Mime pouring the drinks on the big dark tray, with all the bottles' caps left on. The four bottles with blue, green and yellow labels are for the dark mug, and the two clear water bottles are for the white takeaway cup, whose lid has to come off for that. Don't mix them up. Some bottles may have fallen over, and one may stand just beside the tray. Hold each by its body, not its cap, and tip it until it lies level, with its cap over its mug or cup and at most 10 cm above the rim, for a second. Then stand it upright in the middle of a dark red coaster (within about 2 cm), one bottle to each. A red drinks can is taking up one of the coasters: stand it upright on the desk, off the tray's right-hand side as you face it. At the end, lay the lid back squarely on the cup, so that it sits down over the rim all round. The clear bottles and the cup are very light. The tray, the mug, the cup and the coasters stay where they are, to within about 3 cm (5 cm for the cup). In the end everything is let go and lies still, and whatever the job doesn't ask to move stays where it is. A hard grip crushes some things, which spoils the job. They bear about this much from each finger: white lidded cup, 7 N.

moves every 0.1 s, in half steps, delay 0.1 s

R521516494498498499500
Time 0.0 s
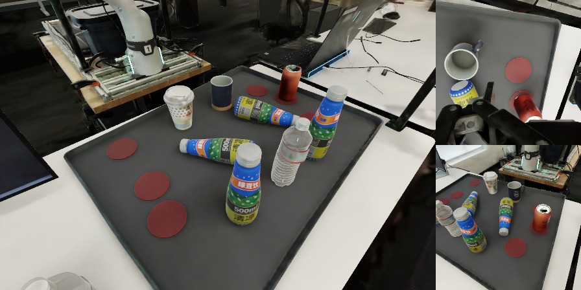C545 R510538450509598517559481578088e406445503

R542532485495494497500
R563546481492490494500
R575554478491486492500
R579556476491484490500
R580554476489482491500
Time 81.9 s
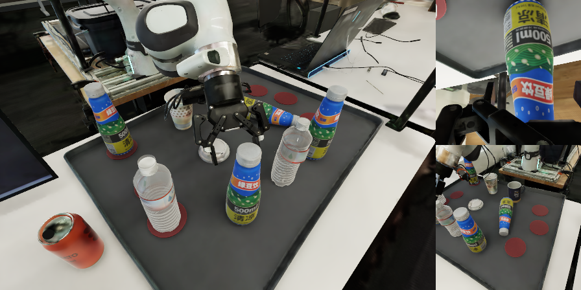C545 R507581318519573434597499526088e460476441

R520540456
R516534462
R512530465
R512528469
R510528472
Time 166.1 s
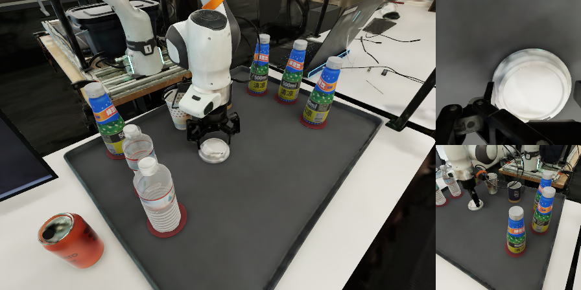C545 R494614364500600503598500520088e447470437

R503504489494500500500
R501504489
R500502494
hold
hold
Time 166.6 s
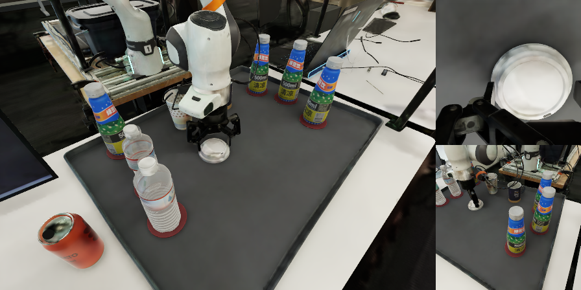C545 R494615363500600501598499520088e447471437

hold
hold
hold
hold
hold
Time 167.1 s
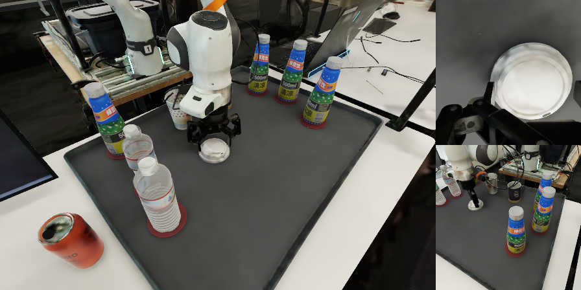C545 R494615363500600500598500521088e448471437

hold
hold
R499500502500500500460
R499500502500500500460
R499500502500500500460
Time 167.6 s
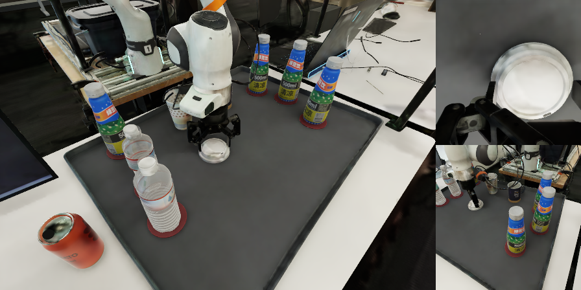C545 R494615363500600500598500520082e448471437

R501500502500500500460
R501500502500500500460
R501500502500500500460
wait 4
R499452502500496500490
R497404503
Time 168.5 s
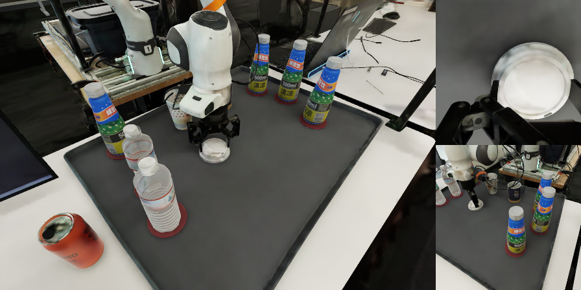C545 R494614363500600500598500520078e447470438

R493358506502488499490
R486330515504482501490
R468332539504478501490
R451346561506478500490
R437392582508480500490
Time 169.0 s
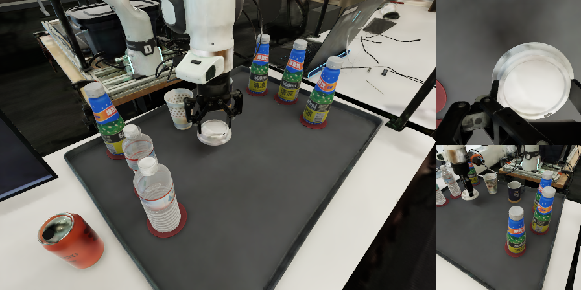C545 R494591361499600497596501527078e442461447

R430430592508482498490
R427462599508482498490
R428480601508482498490
R433484597505484496490
R436482592505484494490
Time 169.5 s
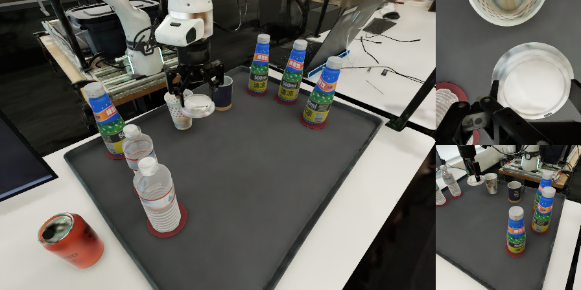C545 R482581375497600499593503536078e434450462

R439476589502484493490
R440470587500484494490
R456472561500488494490
R460470556498488494490
R465472550498490494490
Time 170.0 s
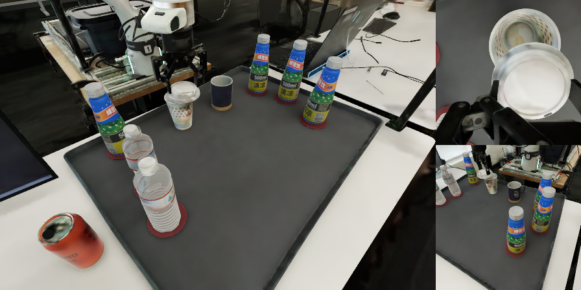C545 R472579389497600501590502543078e427446475

R466474548500490494490
R475480535500492494490
R483494520500494494490
R490508509500496494490
R496516501500496494490
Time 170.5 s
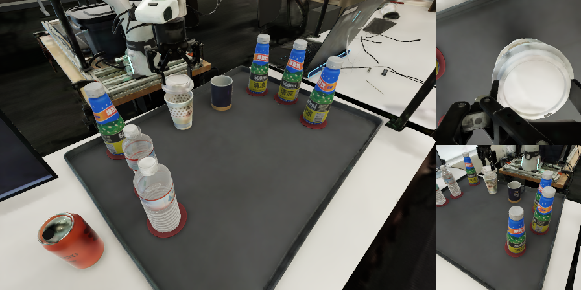C545 R467577396497600500589502546078e423444483

R497518497501496496490
R498518494501496496490
R500518492501496496490
R502520491501496496490
R501520489501496496490
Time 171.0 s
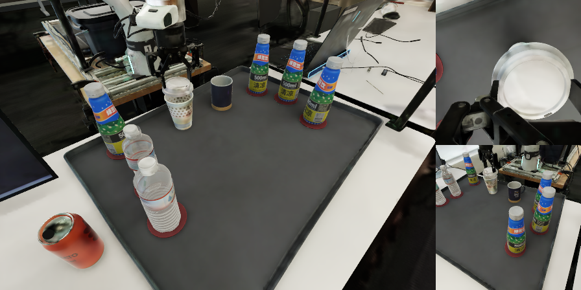C545 R467581397498600500589502546078e424444482

R501514489
R501508489
R499502490
R499500490
R500498492
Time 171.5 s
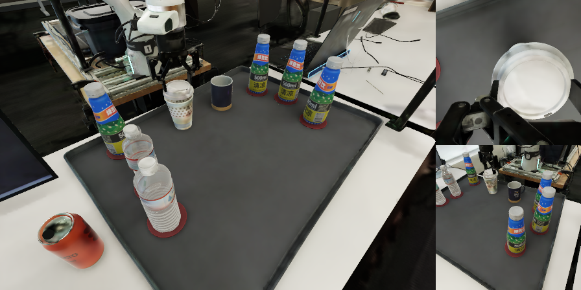C545 R467583397498600500588501547078e424444480

R502500493
R503500497
R505500496
R506500498
R506498498
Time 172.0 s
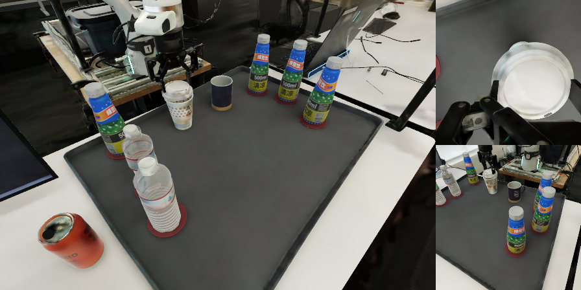C545 R466583396500600500588500548078e424445480

hold
hold
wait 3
R500506500
R500512500
R499512498
